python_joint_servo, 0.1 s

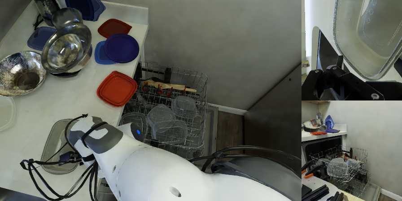R joints 26 1 36 -145 103 144 132, 172 514 52, -26 76 -60, 20 -56 -80, 83. Camera 88 197 825, 45 5 -89, 11 -99 0
arm.servo_j([0.456, 0.023, 0.630, -2.532, 1.794, 2.514, 2.301])
arm.gripper.move(0.083)

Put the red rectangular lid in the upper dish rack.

arm.servo_j([0.449, -0.062, 0.622, -2.598, 1.741, 2.507, 2.370])
